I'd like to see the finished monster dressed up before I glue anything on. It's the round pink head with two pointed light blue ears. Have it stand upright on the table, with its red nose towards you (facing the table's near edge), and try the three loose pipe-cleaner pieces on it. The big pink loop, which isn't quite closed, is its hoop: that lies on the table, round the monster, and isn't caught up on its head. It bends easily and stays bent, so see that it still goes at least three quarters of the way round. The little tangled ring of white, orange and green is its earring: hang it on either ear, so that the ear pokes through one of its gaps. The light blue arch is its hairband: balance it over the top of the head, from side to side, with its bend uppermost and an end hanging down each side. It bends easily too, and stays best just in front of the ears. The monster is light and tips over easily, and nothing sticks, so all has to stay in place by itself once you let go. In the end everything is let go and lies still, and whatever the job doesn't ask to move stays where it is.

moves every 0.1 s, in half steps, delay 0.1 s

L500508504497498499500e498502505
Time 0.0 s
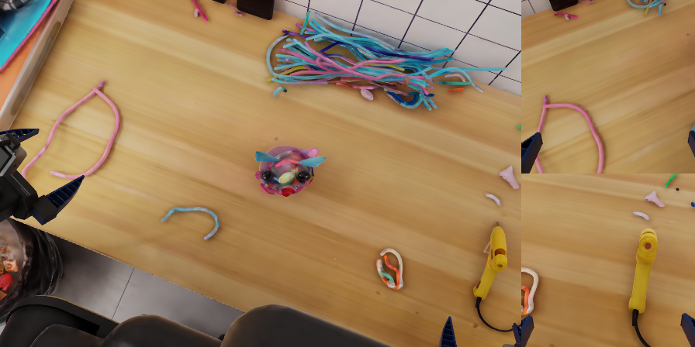C576 R587755247508558581600501490102e549686138 L417728312555561558571503430102e396703214

L496528517488494498500e494504522
L493556535477486496500e488508544
L492580549468482496500e484510562
L488598556463478500500e484510578
L483608559459474506500e484508588
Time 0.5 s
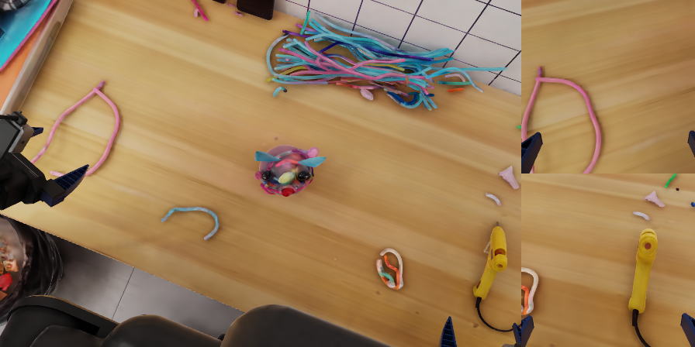C576 R587755247508558581600501490102e549686138 L413747322546574549582485445102e393704225

L476608557460472512500e485502592
L462600556463470519500e488496593
L449586551467468526500e491490590
L441568546475470529500e495486579
L440548539482476529500e496486566
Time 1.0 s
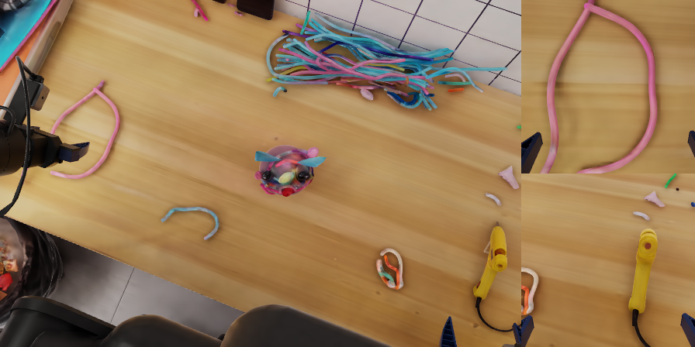C576 R587755247508558581600501490102e549686138 L402769333520592534596489473102e391704243

L447528530488480524500e499486552
L467512520495488515500e499490530
L489504509499496507500e501496513
L498500505
hold
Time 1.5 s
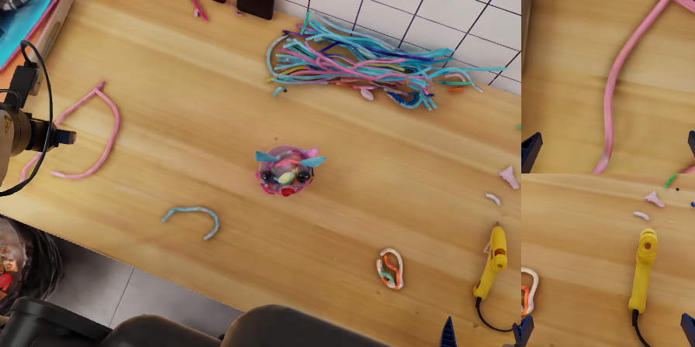C576 R587755247508558581600501490102e549686138 L395773337505595530599500483102e390702251

hold
hold
L498510505500502500460
L497520510500502500460
L500524511500500500460
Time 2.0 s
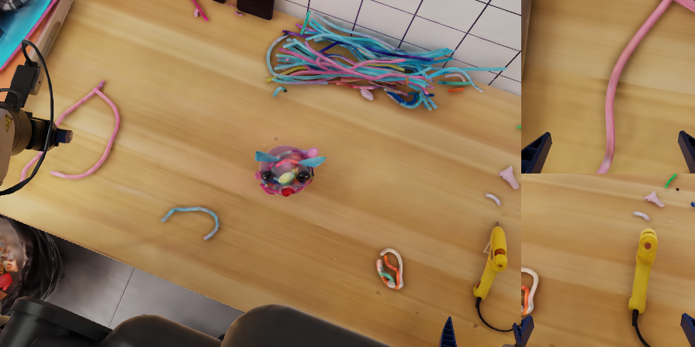C576 R587755247508558581600501490102e549686138 L394774338505595530598500482069e391702252

L503522512500500500461
L504520509500502500473e496492512
L504518509500502500488e494490511
L500514504
L502512506
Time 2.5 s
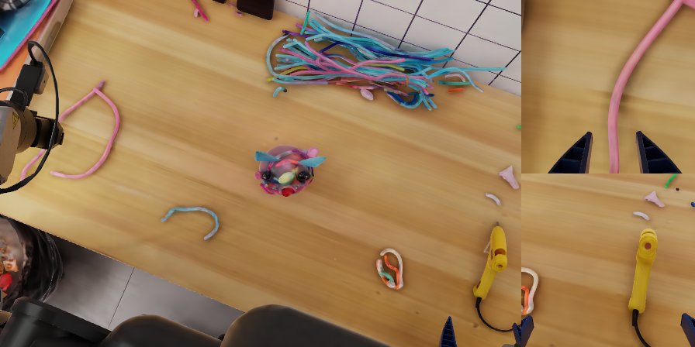C576 R587755247508558581600501490102e549686138 L394780340505595529598501482030e392701255

L503510507
L503512507
L502512506
L503512503
L503510503
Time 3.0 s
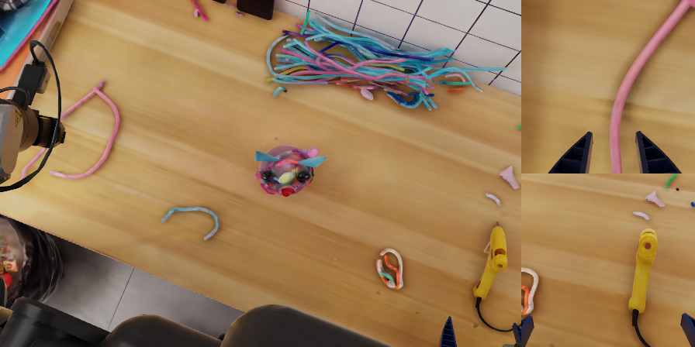C576 R587755247508558581600501490102e549686138 L394782341505595529598501482030e393702257

L503510503
L502508506
L504508505
L503508503
L503508503
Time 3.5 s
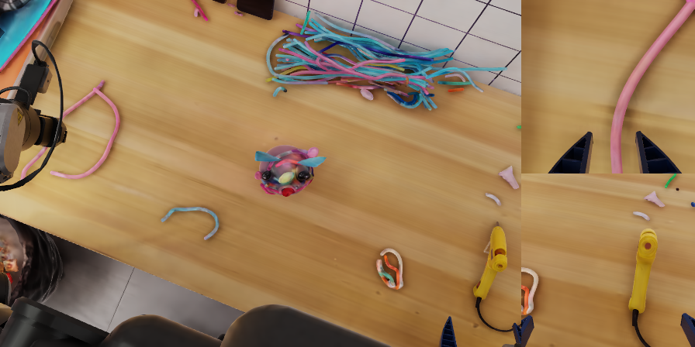C576 R587755247508558581600501490102e549686138 L394784342505595529598501482030e394702258

L503508503501502497500
L503508503
L503508503
L504508505
L504508505
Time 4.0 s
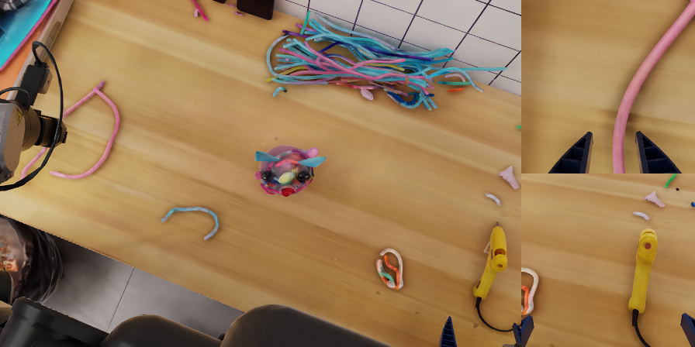C576 R587755247508558581600501490102e549686138 L394785343506595530598500481030e394703259

L505508502
L505504502
L504502500
L504502500
L504502500
L504502500
hold
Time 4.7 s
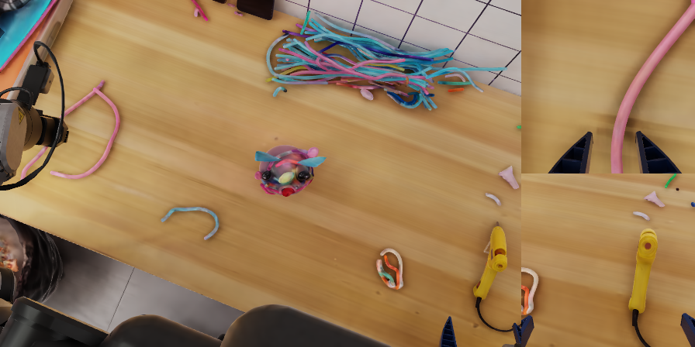C576 R587755247508558581600501490102e549686138 L394786343506595530598500481030e395703259

hold
hold
L500500500500500500470
L500500500500500500470
L500500500500500500483
hold
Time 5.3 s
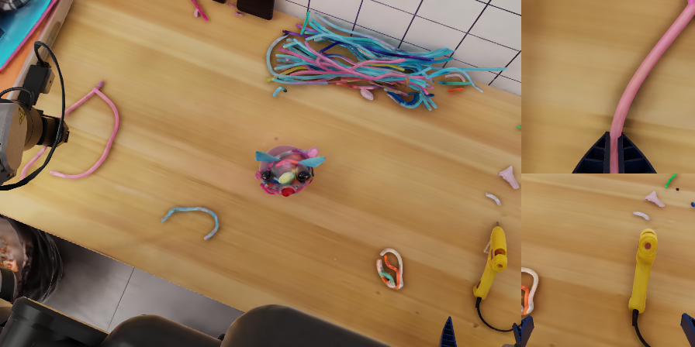C576 R587755247508558581600501490102e549686138 L394786343506595530598500481004e395703259

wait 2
L500488500
L500476500
L498468501
L494468500
L496478500
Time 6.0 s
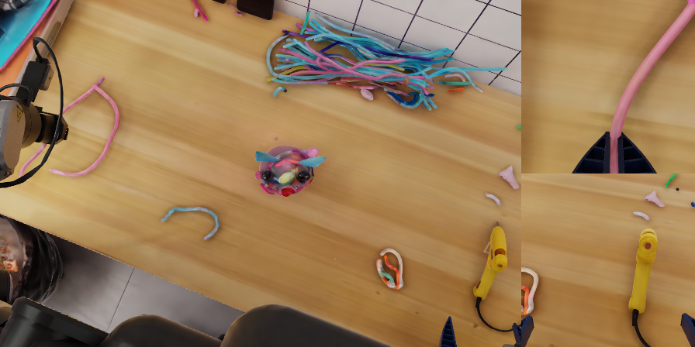C576 R587755247508558581600501490102e549686138 L395781344507595530598499480004e394702259

L495490498
L497498497
L495500498
L495498498
L495498498
L497500499
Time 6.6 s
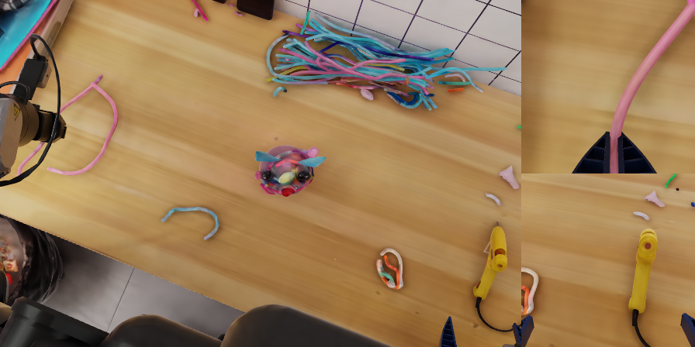C576 R587755247508558581600501490102e549686138 L395780343506595530598500481004e393701259

L500500500
hold
L519504503500504500496e505502507
L570514513497516497496e522510521
L640522526496530495496e544518545
L701524533497542493496e565522560
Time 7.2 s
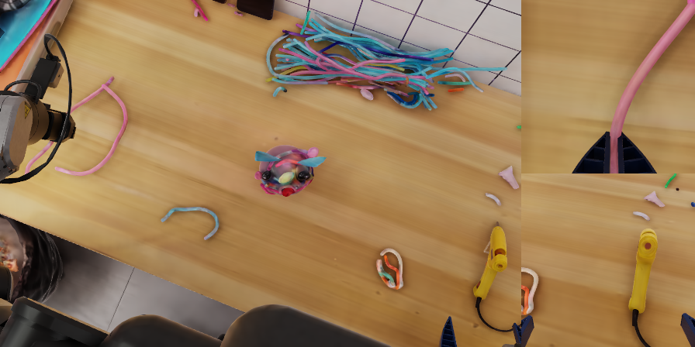C576 R587755247508558581600501490102e549686138 L407783346510596527596498471004e398702263

L736516530497550493496e580518569
L745500524501556497496e588510574
L731486517504558500496e589500570
L699478506506552504496e583494561
L650476502507542506496e566490547
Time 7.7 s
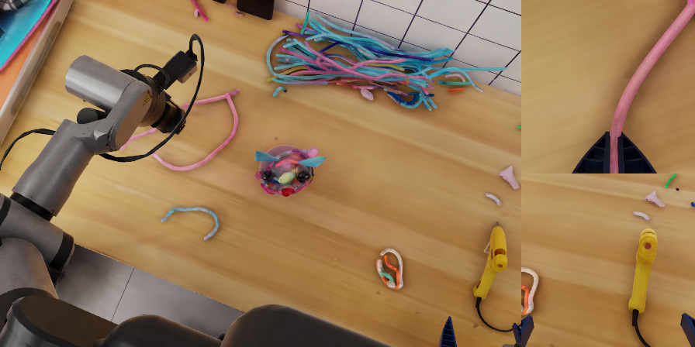C576 R587755247508558581600501490102e549686138 L467782350523595520570498429004e416705279

L593482501506526504496e542492528
L538492502503510501496e518496512
L507500501
hold
hold
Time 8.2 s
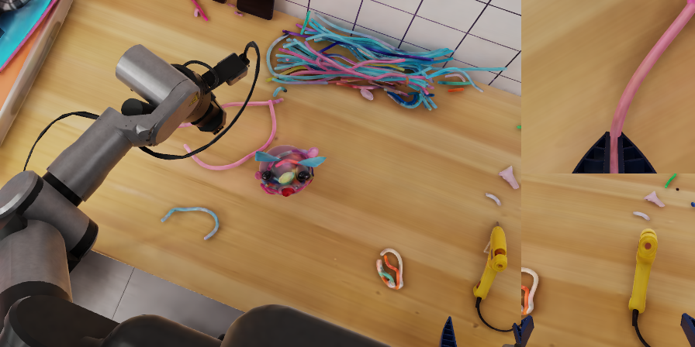C576 R587755247508558581600501490102e549686138 L474781350523595519565500424004e422704283

L504498500
L504498500
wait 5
L500504500
L500508500
L499512498
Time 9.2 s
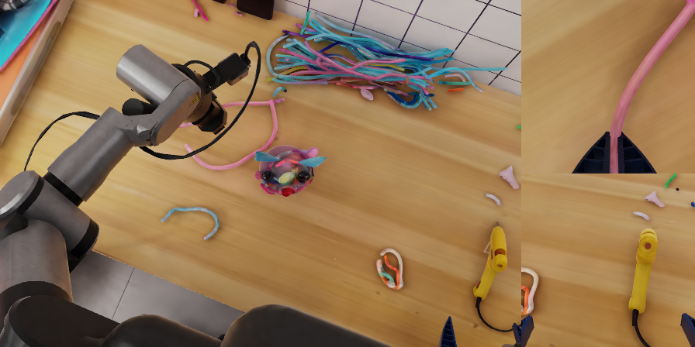C576 R587755247508558581600501490102e549686138 L475781350524595519564500423004e423704283

L499512498
L497510499
L496510500
L496510501
L497510499
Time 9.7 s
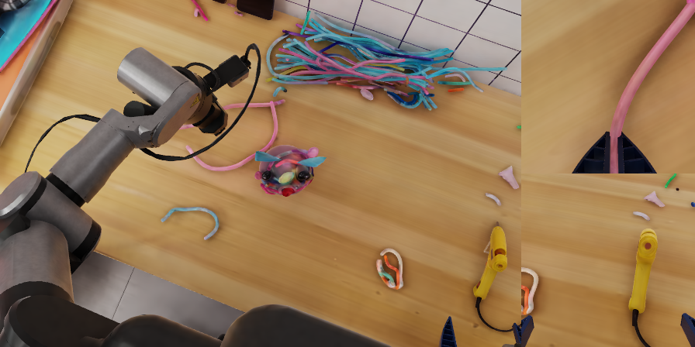C576 R587755247508558581600501490102e549686138 L475783350524595519564499423004e423704283

L498508501
L498508501
L497510499
L498508501
L497510499
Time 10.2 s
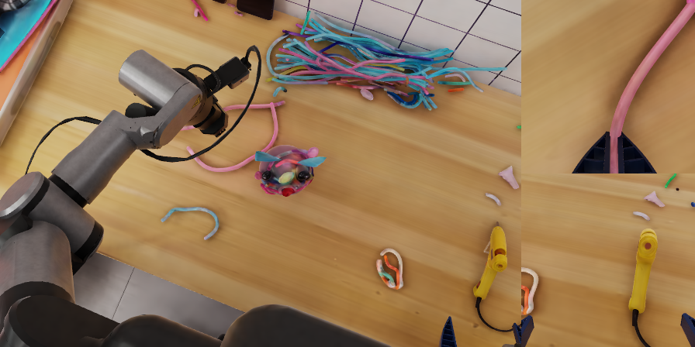C576 R587755247508558581600501490102e549686138 L475785350524595519564499423004e424705283

L497510499
L497506499
L496504500
L496502501
L496502501
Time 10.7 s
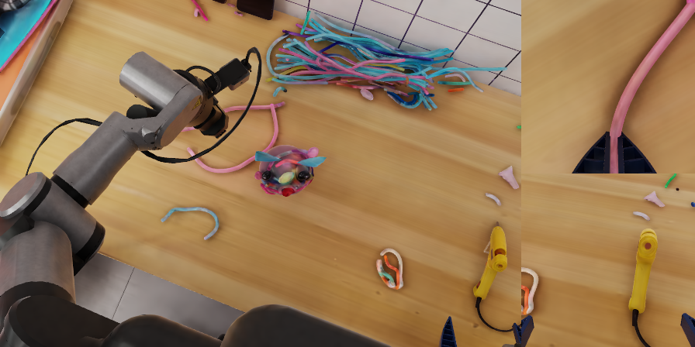C576 R587755247508558581600501490102e549686138 L475786350524595519564499423004e425705283

hold
hold
L497502499501500502526
L497502499501500502526
L502500499500500500519
hold
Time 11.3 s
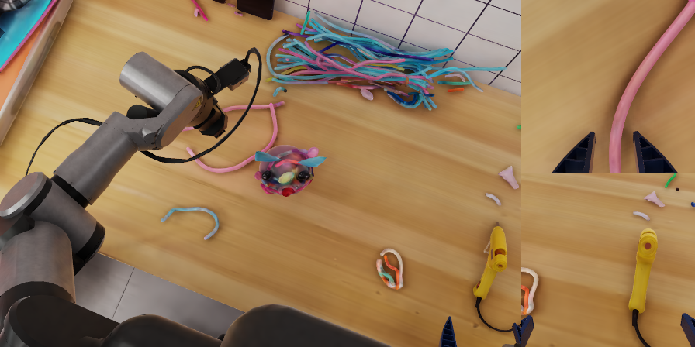C576 R587755247508558581600501490102e549686138 L475786350523595520564500423029e424705283

hold
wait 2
L500488500
L500476500
L496470501
L494470500
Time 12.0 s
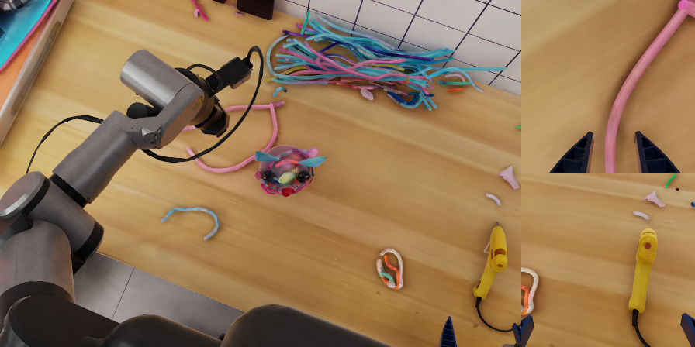C576 R587755247508558581600501490102e549686138 L476782350523595520564500423029e424704283

L496480500
L496480501
L496476500
L495470504
L495470504e479478513
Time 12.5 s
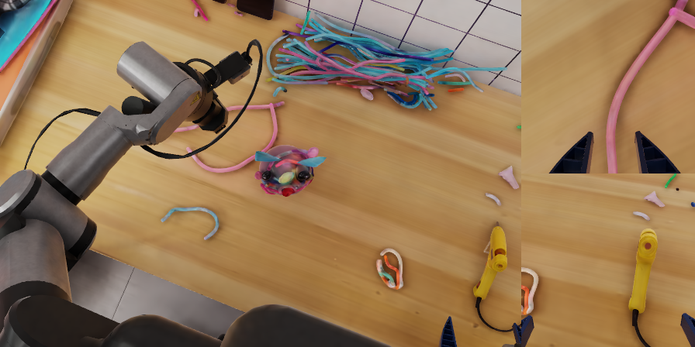C576 R587755247508558581600501490102e549686138 L475776349523595519564499424029e421702284

L497478503e482478514
L497488503
hold
hold
hold
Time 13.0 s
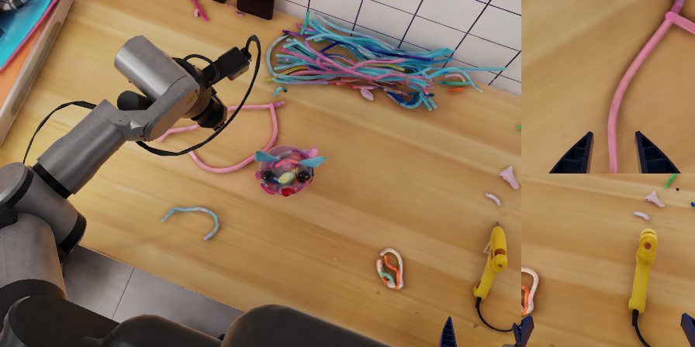C576 R587755247508558581600501490102e550687138 L475774350523595519564500423029e419700285

hold
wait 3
R492502507500494500500e508504503
R472508526499480498500e526512511
R447514550500462494500e551524525
R421516566501444491500e575532541
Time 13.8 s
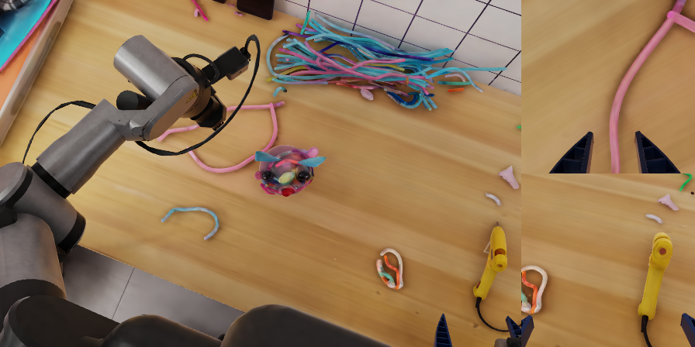C576 R581757252498559581600498504102e556689142 L475774350523595520564500423029e419700285

R408516572501428487500e594536557
R406514566501416480500e607532573
R416512553502410473500e613522588
R435508537504408466500e612506597
R461508520503410464500e605492600
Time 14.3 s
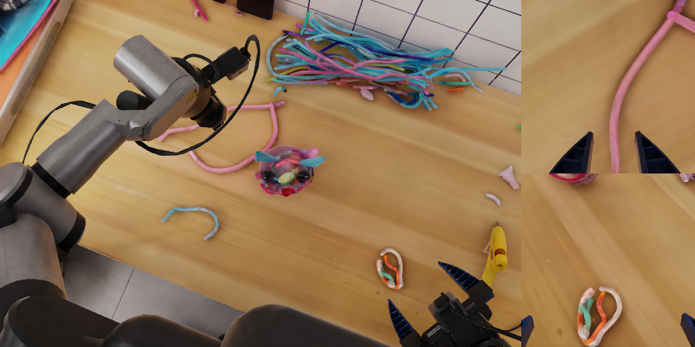C576 R559761265455564562568480571102e579693158 L475774350523595520564500423029e419700285

R489502509503416464500e594478600
R516498502503424464500e583464594
R536492498501434465500e568458583
R544490497499446470500e553458567
R539488501500462478500e537464550
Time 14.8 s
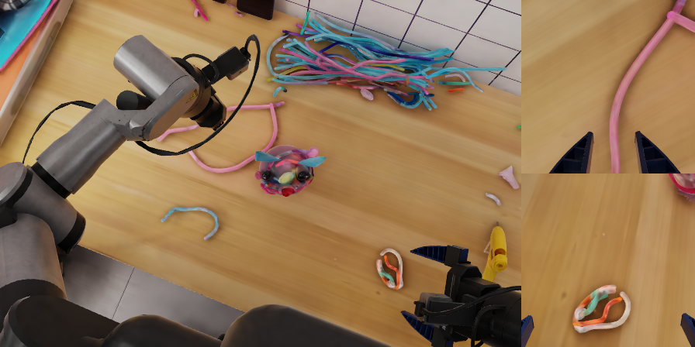C576 R562760265446579528503468595102e598688178 L475774350523595520564500423029e419700285

R528492500501478487500e520476529
R513496499500492496500e508490510
hold
hold
hold
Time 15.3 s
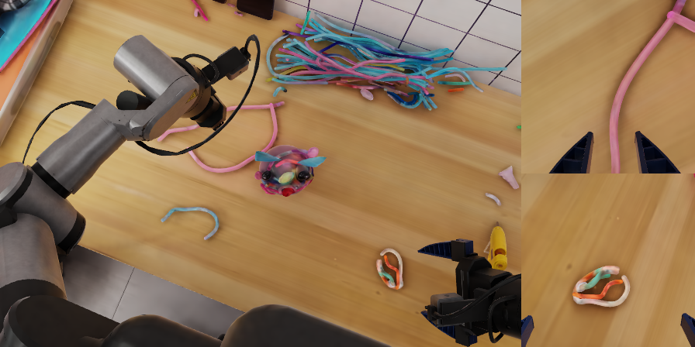C576 R566759265448582524493468594102e602684185 L475774350523595520564500423029e419700285

hold
R496502501500498500500e500502506
R489510504500492500500e500508517
R475520508501482502500e499516535
R462528513501472504500e495522552
R451532518500464504500e494524569
R445536518501456502500e489524584
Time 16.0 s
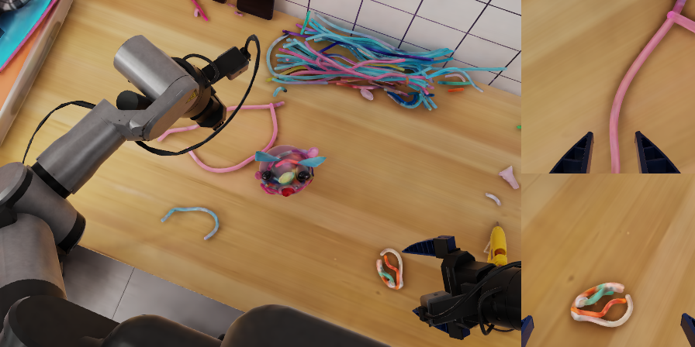C576 R559764266443581513475467591102e601687194 L475774350523595520564500423029e419700285

R442536517503450501500e487518596
R446536515502444499500e482510604
R456534514500438496500e475500616
R471528514501436491500e470490618
R492522516501436487500e466480613
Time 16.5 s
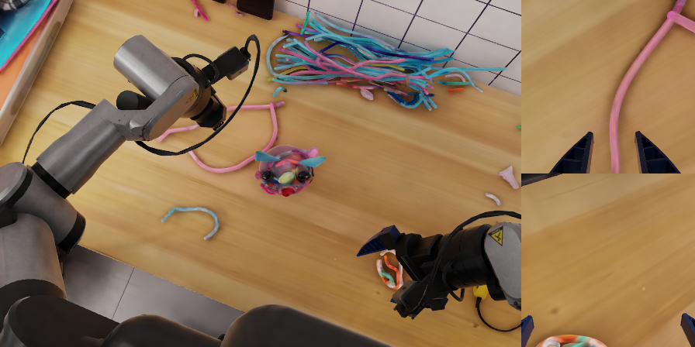C576 R547774269447583481428468561102e595688221 L475774350523595520564500423029e419700285

R510514520502436484500e461470606
R528506526503440481500e460462598
R540496529503448480500e461458585
R548488533500456478500e462460571
R545484531501464480500e465464557
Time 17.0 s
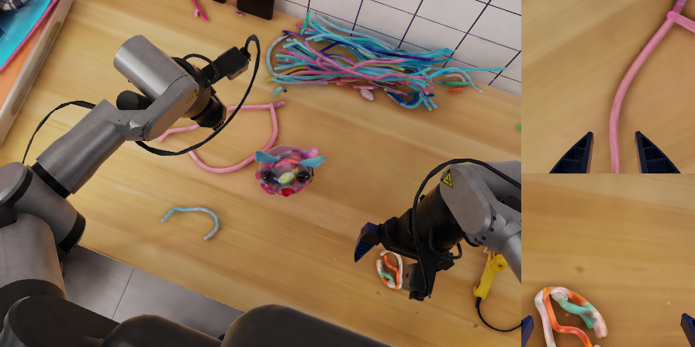C576 R554774274472589463405480523102e588681240 L475774350523595520564500423029e419700285

R537484528501474487500e473470541
R525488518501484491500e484482524
R510496509500494496500e493492509
hold
hold
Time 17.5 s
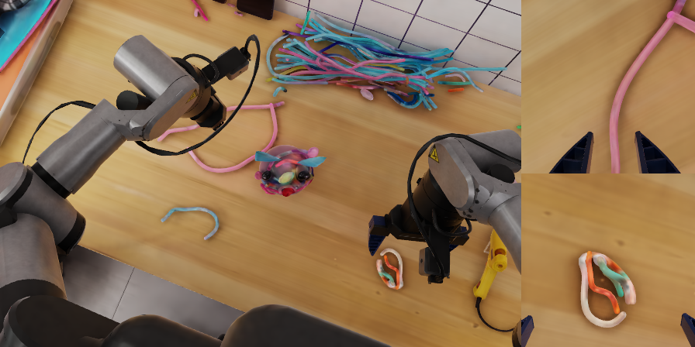C576 R560772278483590461401486510102e583677248 L475774350523595520564500423029e419700285

hold
hold
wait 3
R499510496500500500468
R497520493500500500468
R496526489500500500479
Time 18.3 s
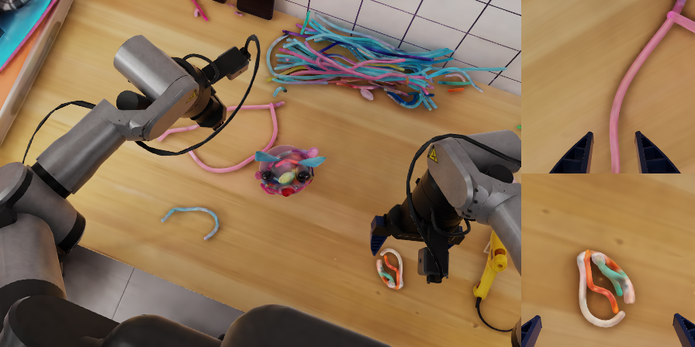C576 R559774278483591461402486510073e583677248 L475774350523595520564500423029e419700285

R497526488500502500495
R498522490e495494509
R499520492e492490512
R509514494
R502512495
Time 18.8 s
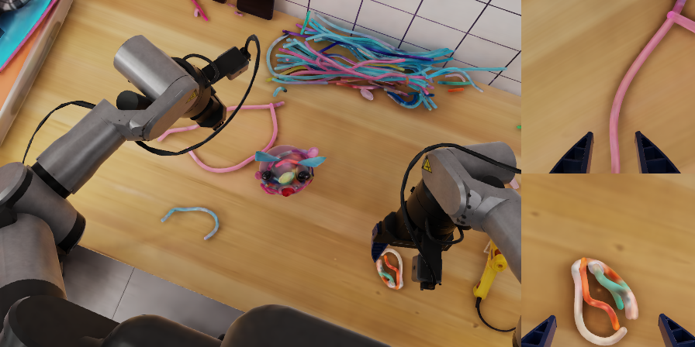C576 R558779276483591462402486511071e582678248 L475774350523595520564500423029e419700285

R498512494
R498514494
R500514494
R500512494e494496507
R500510494e493494509
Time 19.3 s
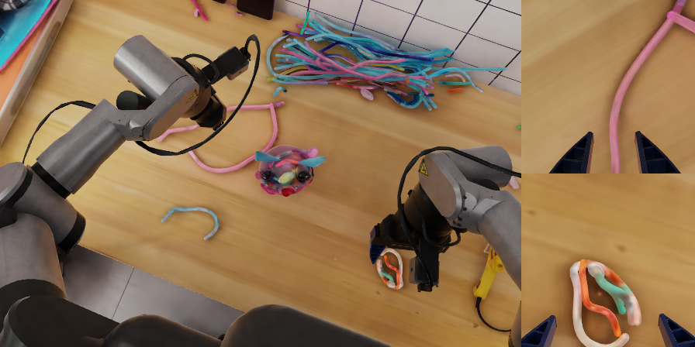C576 R557782275482591462402485511071e581678249 L475774350523595520564500423029e419700285

R505508496
R501508497
R499510496
R498512494
R500512494
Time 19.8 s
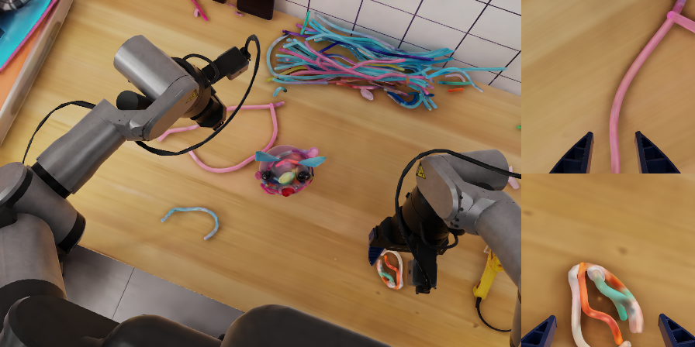C576 R557784275483591462402486511071e580678249 L475774350523595520564500423029e419700285

R500510494
R500510494
R500510494
R500508496e494498507
R500506496e494496507
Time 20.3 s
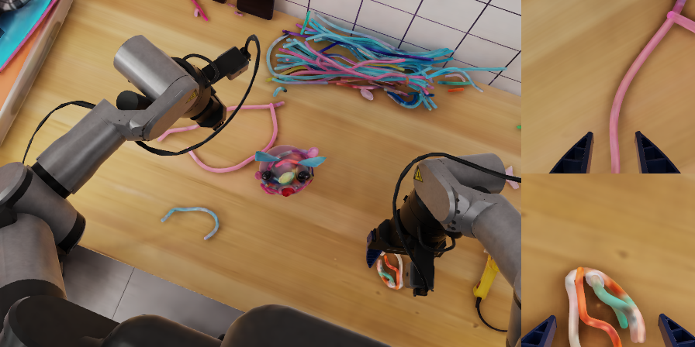C576 R556786273482591462402485511071e579679249 L475774350523595520564500423029e419700285

R504502499
hold
hold
hold
R500500500500500500460
